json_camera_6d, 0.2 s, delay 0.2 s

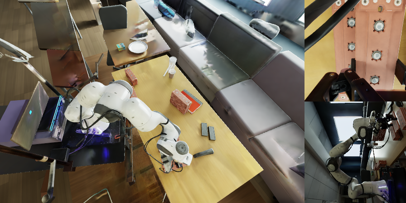R 162 425 994, 1 54 84, -29 -81 52, 61. Camera 1173, 1 -54 -84
{"arm": {"position": [0.162, 0.425, 0.994], "rotation": [-0.957, 0.251, -0.142, -0.288, -0.806, 0.516], "gripper": 0.061}}

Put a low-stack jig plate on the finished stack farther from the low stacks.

{"arm": {"position": [0.173, 0.449, 0.983], "rotation": [-0.952, 0.253, -0.172, -0.306, -0.808, 0.503], "gripper": 0.020}}
